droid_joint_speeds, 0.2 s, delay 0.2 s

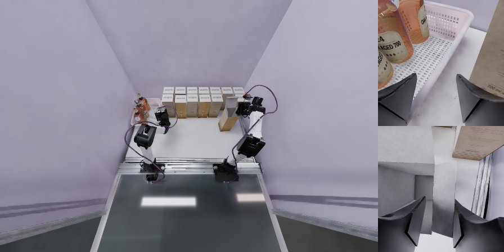R joints -24 95 97 -49 -22 -19, 409 -426 254, 73 9 -68, 9 -99 -4, 38. L joints -18 109 50 52 -49 -2, 481 286 138, 85 52 -7, 52 -85 -5, 61. Camera -165 11 956, 53 -1 -85, 0 -100 1

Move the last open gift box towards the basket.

[0.03, -0.06, -0.27, 0.22, 0.03, 0.03, 0.68, 0.23, 0.16, 0.54, -0.39, -0.37, -0.05, 0.32]
